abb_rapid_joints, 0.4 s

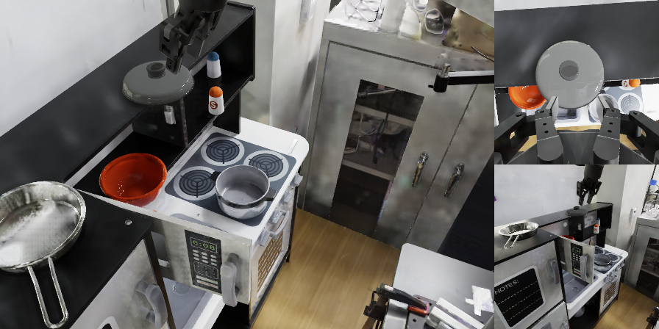R joints -203 -86 77 -101 -84 -16, 609 -80 434, 35 -3 -94, -9 -100 0, 48. Camera 279 425 772, 29 -66 -70, -91 -41 0
MoveAbsJ [-202.7,-86.4,76.9,-100.6,-83.8,-16.1], vmax, fine, tool0;
g_MoveTo 47.6;

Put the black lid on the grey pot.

MoveAbsJ [-201.6,-80.7,66.4,-94.5,-83.6,-17.6], vmax, fine, tool0;
g_MoveTo 52.8;
